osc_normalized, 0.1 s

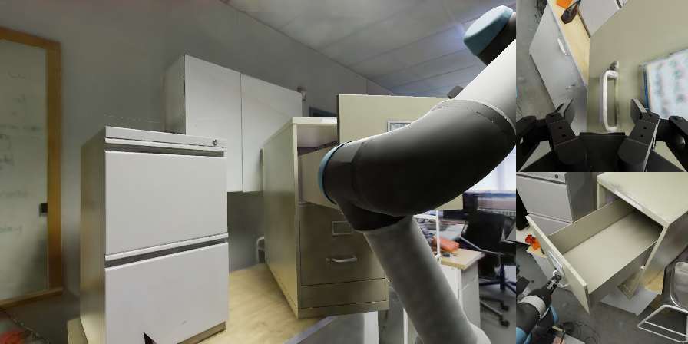R 216 -167 567, 71 22 -67, 70 -36 62, 65. Camera -27 518 539, 80 -59 3, -59 -80 -2

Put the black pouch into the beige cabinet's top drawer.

[0.000, 0.000, 0.000, 0.000, 0.000, 0.000, -0.99]
